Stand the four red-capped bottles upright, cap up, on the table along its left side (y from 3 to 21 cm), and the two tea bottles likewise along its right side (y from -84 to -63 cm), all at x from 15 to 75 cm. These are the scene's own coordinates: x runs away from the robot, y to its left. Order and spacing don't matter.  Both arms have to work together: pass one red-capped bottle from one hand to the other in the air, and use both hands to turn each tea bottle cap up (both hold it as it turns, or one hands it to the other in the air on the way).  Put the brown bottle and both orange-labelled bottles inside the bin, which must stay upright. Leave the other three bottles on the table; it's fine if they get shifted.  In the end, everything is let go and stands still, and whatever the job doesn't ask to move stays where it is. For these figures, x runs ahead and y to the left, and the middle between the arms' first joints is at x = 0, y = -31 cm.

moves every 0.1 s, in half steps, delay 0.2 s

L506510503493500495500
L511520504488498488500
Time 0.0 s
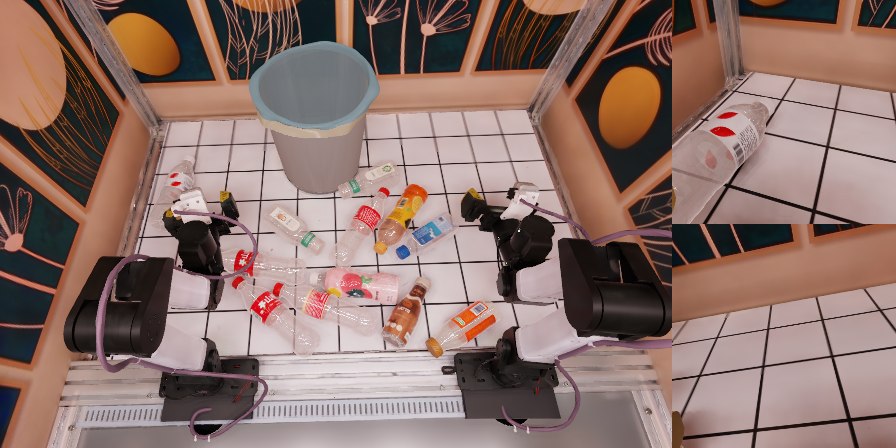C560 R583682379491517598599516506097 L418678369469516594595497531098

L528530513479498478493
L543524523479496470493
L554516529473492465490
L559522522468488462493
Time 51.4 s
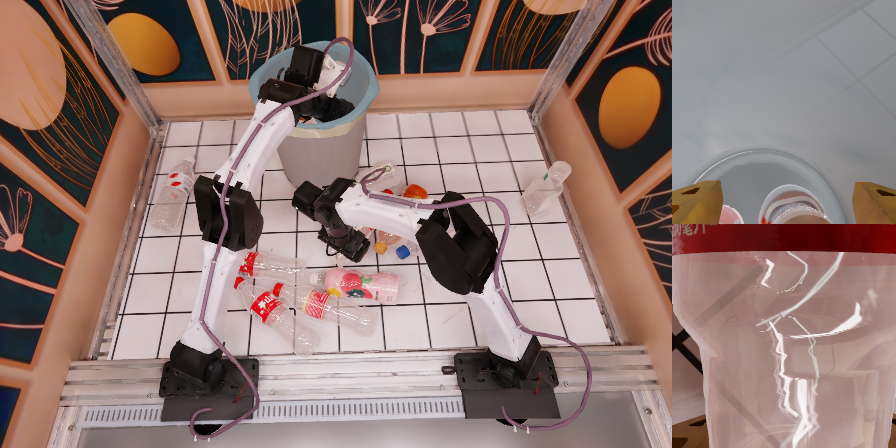C560 R500711353508599512584500445056 L497664427543569558582496443056

R472334483512486522493 L463290455529494485500
R451306463517474533493 L435252440532490481500
R437320430518454536490 L411268414521488481505
R424348400517436533490 L387314402507482483505
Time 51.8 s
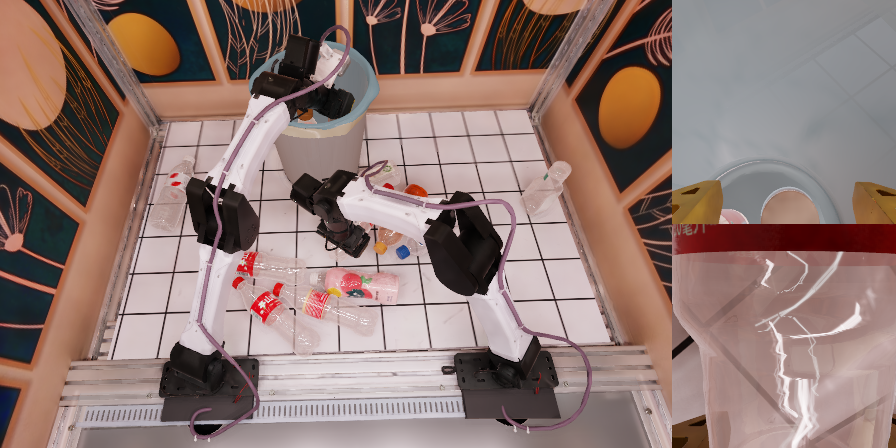C560 R499701354504599514584504446056 L496649424546562563582499442056

R420394389520418526490 L377390390484478485507
R421430393523408520490 L378442382470476487505
R420456434536404516490 L385490375454472482507
R412460469547400520490 L388514369445468478500
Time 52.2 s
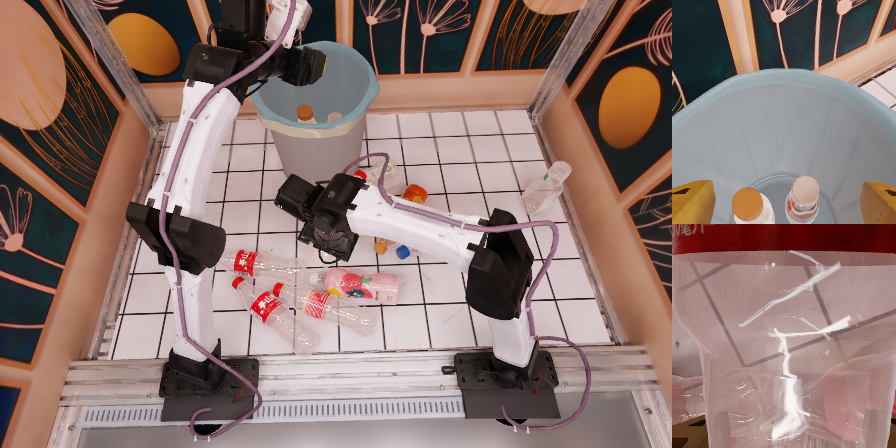C560 R489683340487597521594518473056 L480615411546550574586497449064

R411450521561404521490 L391540368436460471500
R411434558576408521490 L395560368429454464500
R418424587582420520490 L407590379422448458500
R428420601582430516490 L420606389418446456500
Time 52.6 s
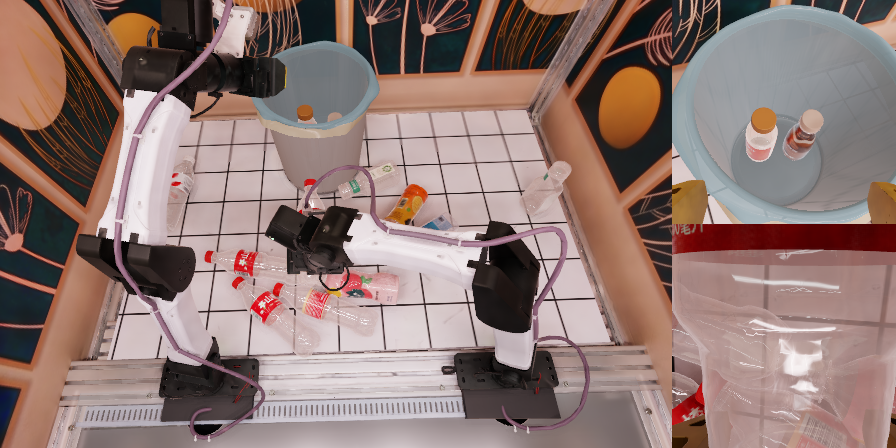C560 R480688334476594526596519520056 L462615395539561568592479466070

R443420594571446512490 L441612415424448457500
R455422586561460510490 L457610434432450458500
R464432555545472510490 L487590459452464470500
R473444530531482509490 L510568477471478481500
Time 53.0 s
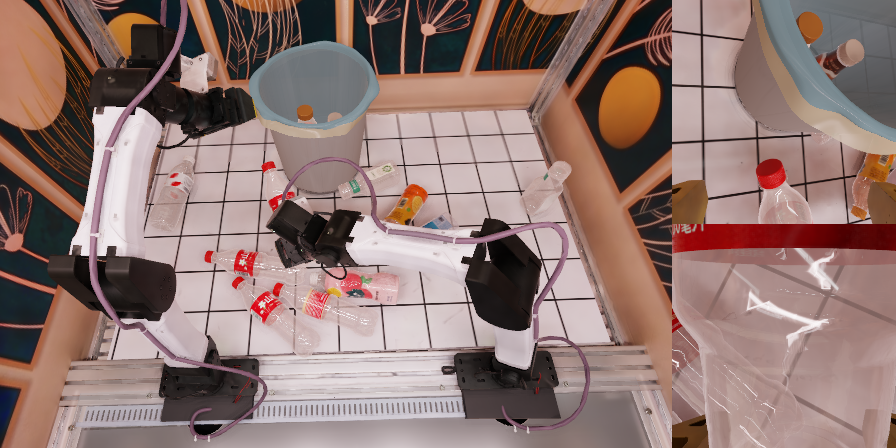C560 R473686345464584541584510554056 L448632383537576553590456502070

R477450516521488510490 L520540489486488489500
R478454512516492511490 L520524499495494493500
R480454511514494513490 L516506499501496496500
R480454511514494513490 L509498495
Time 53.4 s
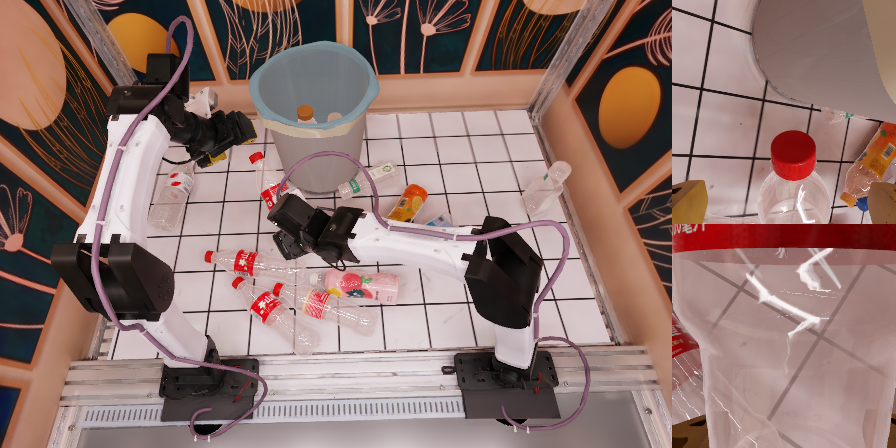C560 R472685349461580546579503561056 L447646380538582543584450521070

R483458507512496512490 L503492492
R487464504508498512490 L504490490
R494470501505498509490 L502490488
R498474500503500507490 L502490486
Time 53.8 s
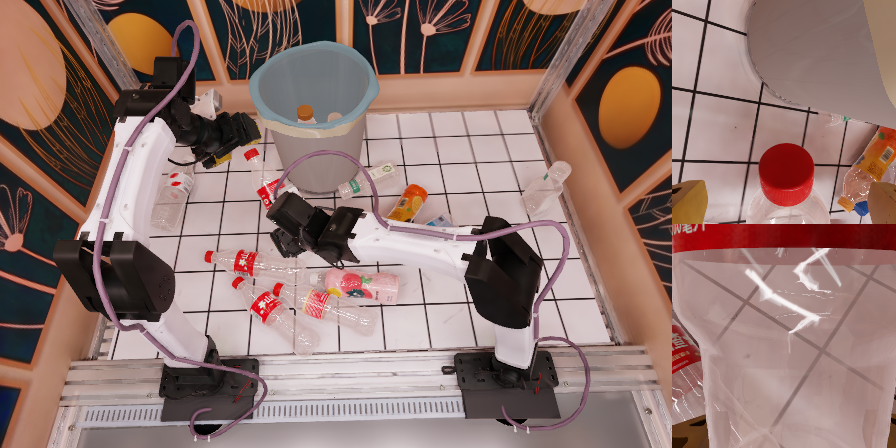C560 R470683351459577549578502563056 L448647382538582543584450521070

R500480498 L502492488
R500488498 L502494490
L501500492
R500506498 L501504494
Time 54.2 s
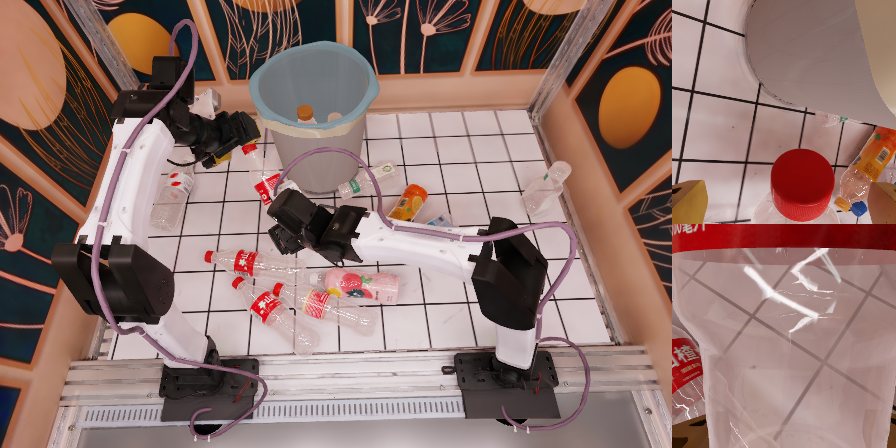C560 R469679351456574550578503563056 L448646381539581545583449521070

R500506498 L499506496
R500506498 L498504498
R502506500 L498504498
R502506500 L498504498
R502506500 L498504498
R500504498 L498504498
R500506498 L498504498
R500504500
R502504500
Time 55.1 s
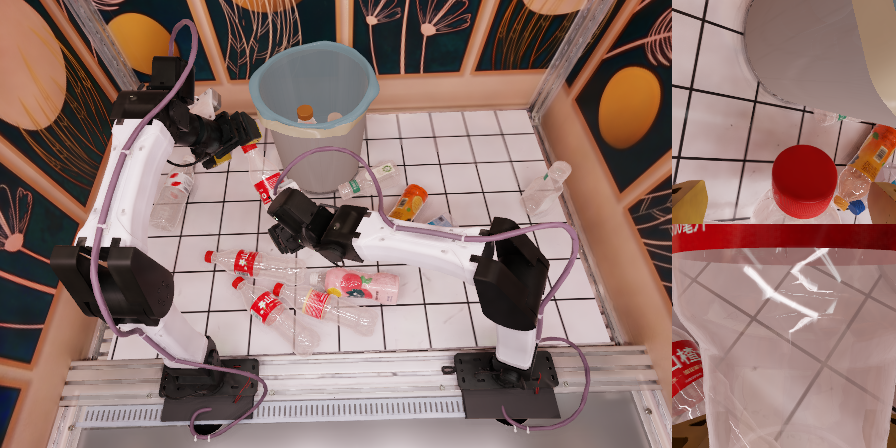C560 R469678351456574550578504563056 L449646380539581544583449521070

R502504500
R500504500
R500504500
R500504498
R500504498
R500504500
R502504500 L514508513499504504500
R502504500 L529516523499508506500
R500504500 L532528526497508506500
R500504498 L528538529497506506500
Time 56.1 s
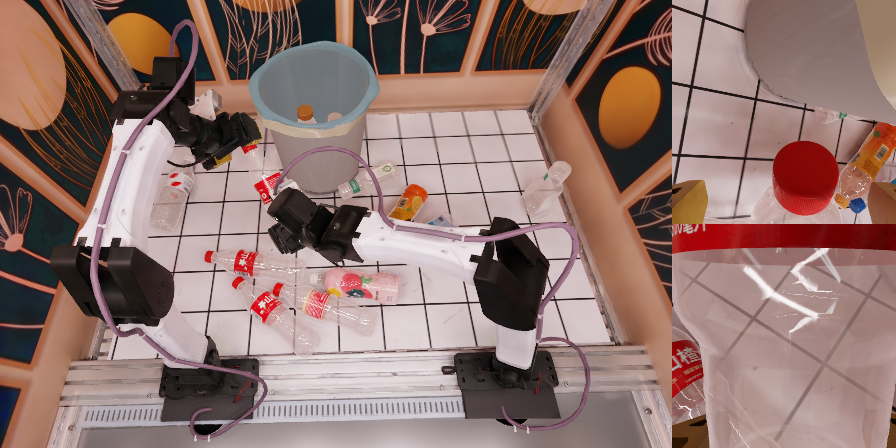C560 R469678351456574550578504563056 L450646380539581543583449521070

R500504500 L512528526
L502516523
L498512522
L498512522
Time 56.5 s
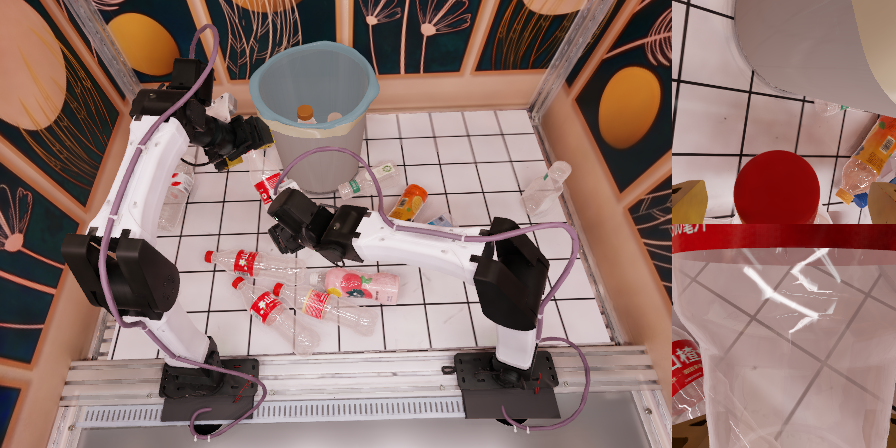C560 R469678351456574550578504563056 L454650381539583539585451519070

L500512522504498503493
L500512522504498501493
L501512520502498500486
L500510514500500500486
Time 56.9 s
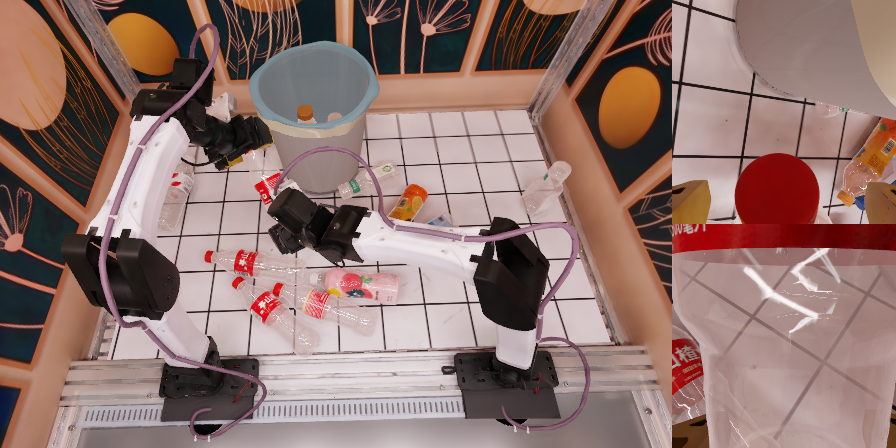C560 R470679351456574550578504563056 L454650381538583540585451519065

L501508508500500500486
L500500502500500500486
L500496500502500500486
L500496498500500500486
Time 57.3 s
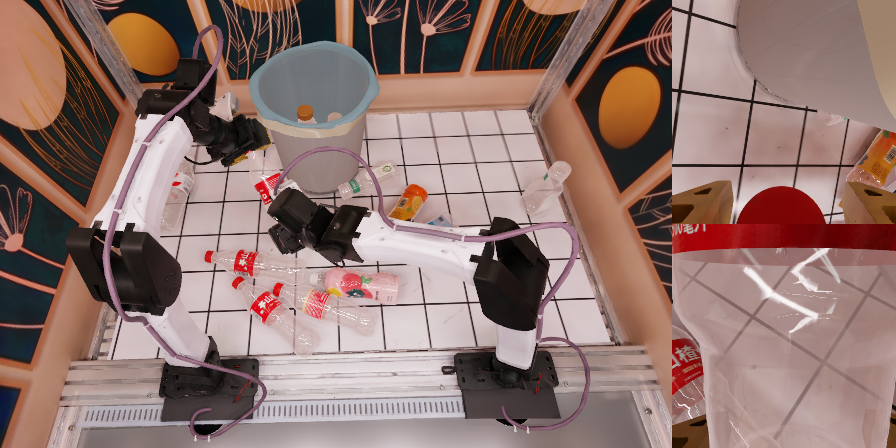C560 R470679351456574550578504563055 L454652384538583540585452519044

L500496498500500500486
L502496498500500498486
L503496496500500498486
L502496498500500498493
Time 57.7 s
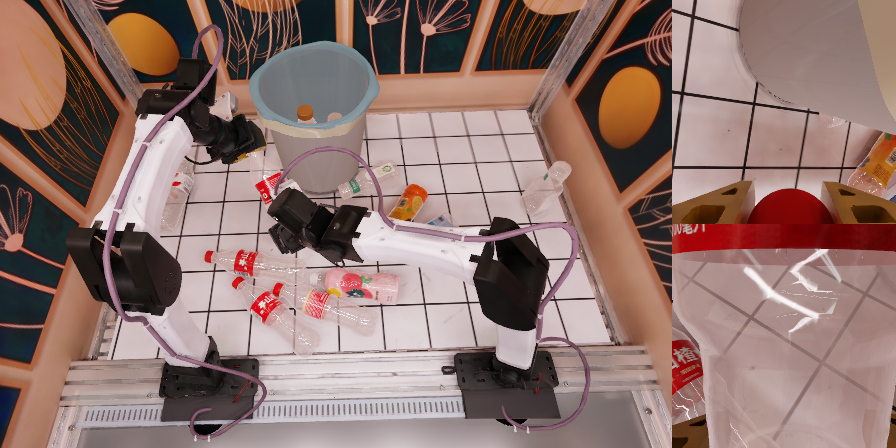C560 R470679351456574551578503562055 L454652384537583541586452520028

L502496498500502498493
R498500498500498500533 L502496498500502498493
R499498496500498500533 L502496498
R501498496500498500520 L502496498
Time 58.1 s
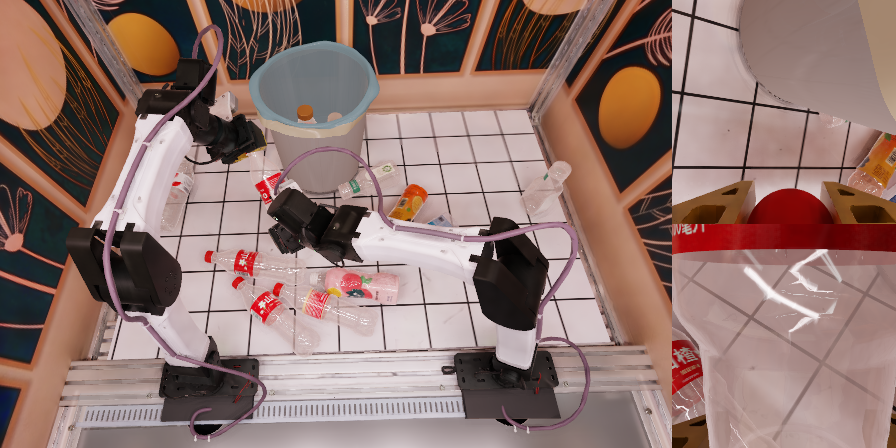C560 R470679351456574551578503562061 L454652384537583541586452520028

R502498498 L502496498
R512468492501500504500 L501498504
R519438483503498507500 L497502508
R532428465499498506500 L492480513513502498490
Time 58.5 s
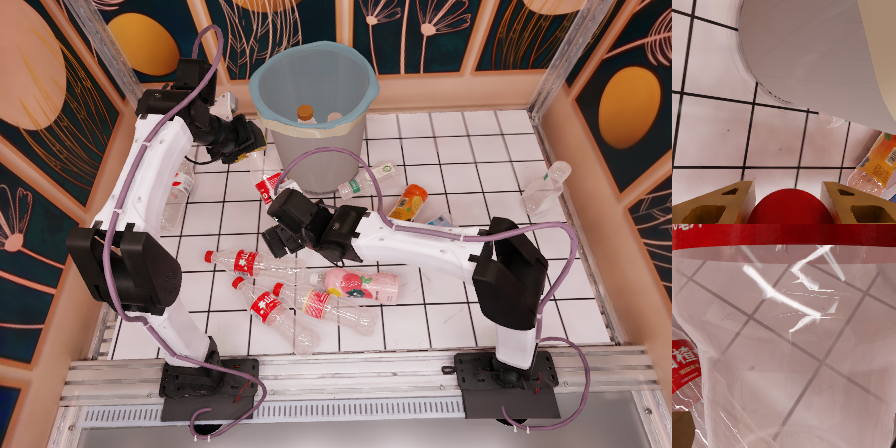C560 R470679351457574551578503562087 L454652384537583541586452520028

R541418450497496506500 L489458518525502498490
R564432458481504503500 L459432517544502501490
R585464468466510498500 L424406507560500504490
R618494500448528493500 L382390492575496515490
